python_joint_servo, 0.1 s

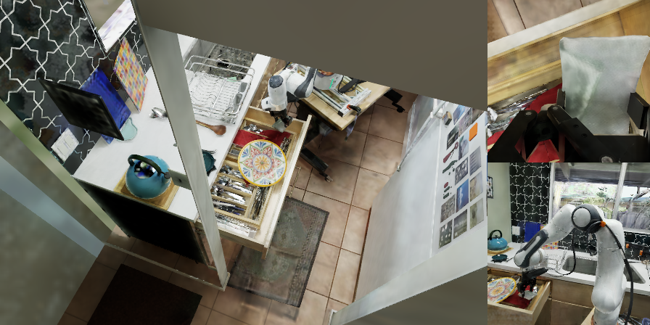R joints 3 10 7 -132 8 136 -4, 481 103 186, -14 8 -99, -12 99 10, 63. Camera 1392 833 1693, -34 -39 -86, -75 66 -1
arm.servo_j([0.044, 0.172, 0.128, -2.303, 0.135, 2.369, -0.071])
arm.gripper.move(0.063)

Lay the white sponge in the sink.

arm.servo_j([0.036, 0.173, 0.133, -2.298, 0.135, 2.363, -0.074])
arm.gripper.move(0.040)
